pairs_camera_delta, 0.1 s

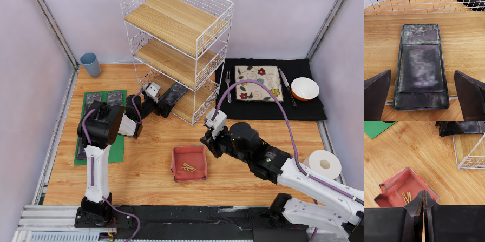R 71 61 847, -70 -29 65, 63 -67 38, 0. L -72 -98 1131, 65 -58 49, 76 55 -35, 86. Camera 971, -2 -51 -86

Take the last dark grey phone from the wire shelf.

R: position x=+0 y=+0 z=+0 rotation rx=+0.0 ry=-0.1 rz=+0.1 | L: position x=-2 y=+6 z=+12 rotation rx=-0.7 ry=-0.4 rz=-0.9 grip=+1
